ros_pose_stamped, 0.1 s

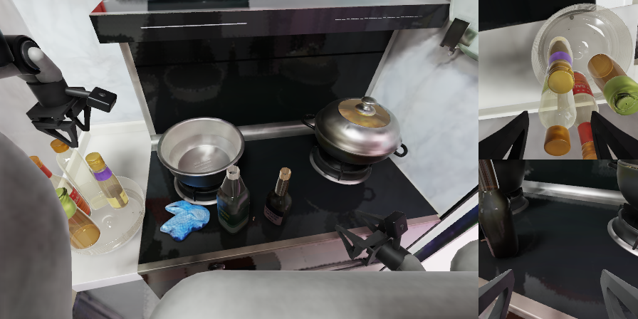R 370 -233 96, 84 52 -17, 53 -85 0, 77. L 470 414 291, -1 0 -100, -100 -2 1, 54. Base. Camera 62 60 637, 70 -1 -72, 0 -100 2
right_pose: {position: {x: 0.3696, y: -0.2326, z: 0.0957}, orientation: {x: -0.734, y: -0.211, z: -0.620, w: 0.178}}
right_gripper: {position: 0.0773}
left_pose: {position: {x: 0.4700, y: 0.4137, z: 0.2906}, orientation: {x: 0.715, y: -0.699, z: -0.003, w: 0.002}}
left_gripper: {position: 0.0541}
base: {forward: 0.0000, left: 0.0000, turn_left: 0.000}

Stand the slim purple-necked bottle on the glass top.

right_pose: {position: {x: 0.3697, y: -0.2324, z: 0.0958}, orientation: {x: -0.734, y: -0.211, z: -0.620, w: 0.178}}
right_gripper: {position: 0.0777}
left_pose: {position: {x: 0.4680, y: 0.4117, z: 0.2621}, orientation: {x: 0.713, y: -0.701, z: -0.004, w: 0.005}}
left_gripper: {position: 0.0550}
